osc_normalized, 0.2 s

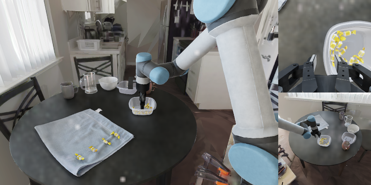R 602 -138 96, 10 -13 -99, 56 -81 17, 38. Camera 143 575 551, 51 -76 -41, -83 -56 1

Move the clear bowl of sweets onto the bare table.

[0.002, 0.001, 0.000, 0.004, 0.001, -0.003, 0.10]
